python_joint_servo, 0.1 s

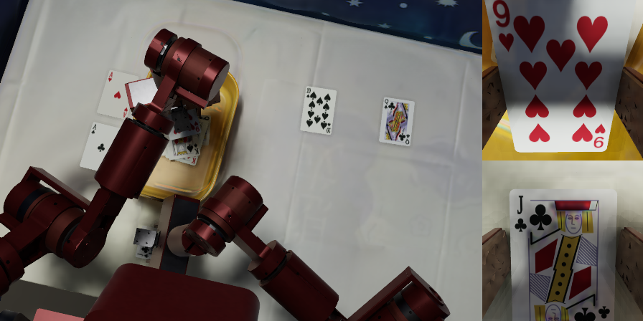R joints 145 -113 -144 -64 34 88 -30, 221 128 15, -1 35 -94, 100 4 1, 55. L joints 26 116 91 50 -165 105 136, 450 142 55, 0 0 -100, -45 89 0, 55. Camera 129 -41 1208, 22 5 -97, 22 -98 0
right.servo_j([2.529, -1.970, -2.515, -1.112, 0.596, 1.536, -0.520])
right.gripper.move(0.055)
left.servo_j([0.456, 2.018, 1.593, 0.870, -2.888, 1.829, 2.371])
left.gripper.move(0.055)

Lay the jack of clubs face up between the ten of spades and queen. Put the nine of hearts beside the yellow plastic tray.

right.servo_j([2.539, -1.975, -2.502, -1.139, 0.596, 1.573, -0.508])
right.gripper.move(0.051)
left.gripper.move(0.051)
